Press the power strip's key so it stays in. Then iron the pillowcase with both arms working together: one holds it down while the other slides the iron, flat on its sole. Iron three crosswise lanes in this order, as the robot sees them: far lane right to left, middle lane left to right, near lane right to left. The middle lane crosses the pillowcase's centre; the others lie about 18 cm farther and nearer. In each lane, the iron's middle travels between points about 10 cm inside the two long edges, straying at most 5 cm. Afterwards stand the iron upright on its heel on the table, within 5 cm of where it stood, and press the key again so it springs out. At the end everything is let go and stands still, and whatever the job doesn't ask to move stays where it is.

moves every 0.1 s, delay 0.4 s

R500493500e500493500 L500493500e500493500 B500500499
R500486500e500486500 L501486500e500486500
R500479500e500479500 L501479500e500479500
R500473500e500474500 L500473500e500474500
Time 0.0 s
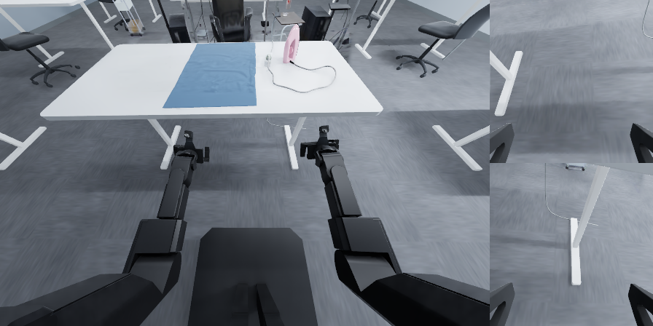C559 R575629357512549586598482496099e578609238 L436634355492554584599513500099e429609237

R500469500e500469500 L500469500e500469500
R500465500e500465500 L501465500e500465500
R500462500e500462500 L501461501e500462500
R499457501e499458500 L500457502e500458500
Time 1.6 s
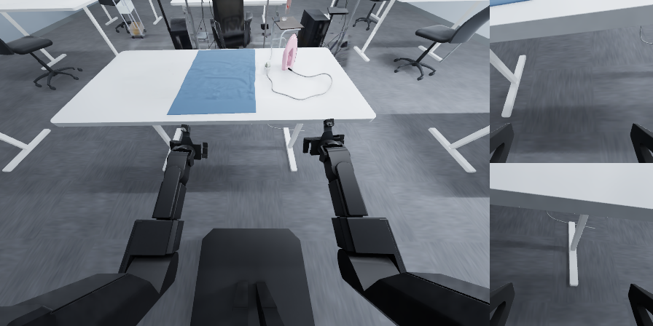C560 R581619354512550586598482497099e586607237 L442624351491554584599513502099e434608235

R500466502e491437497 L500466502e508436498
R500469502e491440497 L499469502e508439498
R500472502e491443497 L500472502e508442498
R500468502e491439497 L499468502e508438498
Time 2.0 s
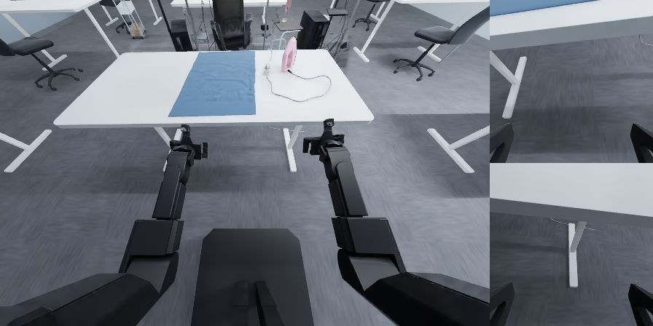C560 R579618352513550585598482496099e584606235 L440624350492555583599513501099e431607234

R499471501e491442497 L499472501e508441498
R499467502e491438497 L499468502e508437498
R500470501e491441497 L499471501e508440498
R499466502e491437497 L500467502e508436498
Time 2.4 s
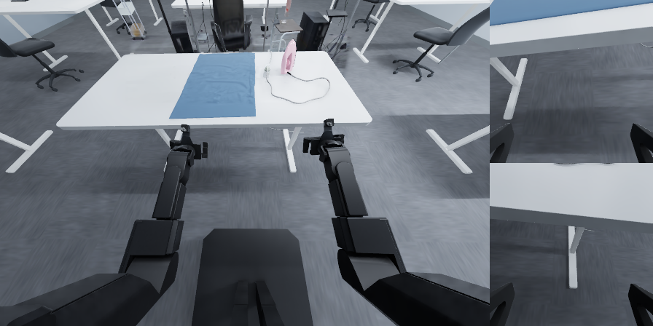C559 R579617348513550586598482495099e583604231 L440622347493554584599513500099e431605231

R500469502e491440497 L499470501e508439498
R500472502e491443497 L500472502e508442498
R500468502e491439497 L499468502e508438498
R499471501e491442497 L499472501e508441498
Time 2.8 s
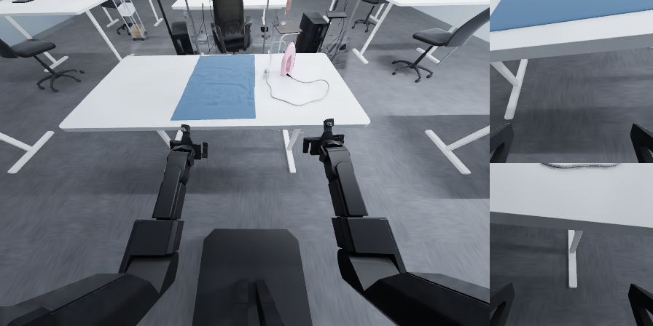C560 R576616346513551585598482495099e580604229 L437621345493555583599513500099e427604229

R499467502e491438497 L499468502e508437498
R500471501e491441497 L499471501e508440498
R500466502e491437497 L499467502e508436498
R500470502e491440497 L499470502e508439498
